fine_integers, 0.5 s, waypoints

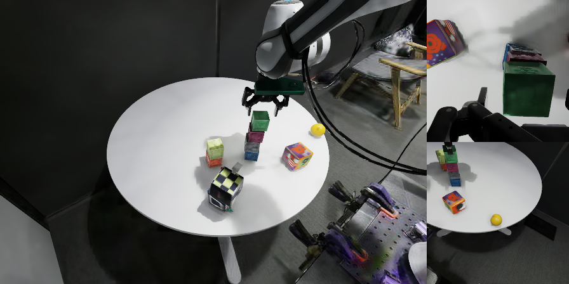R 590 -28 215, 0 -1 -100, 64 77 -1, 88. Camera 228 486 687, 55 -45 -71, -62 -78 1
58999,-2846,21539,10682,29537,-111,8820

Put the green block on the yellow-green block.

59205,-2804,18829,10894,29493,-53,8794
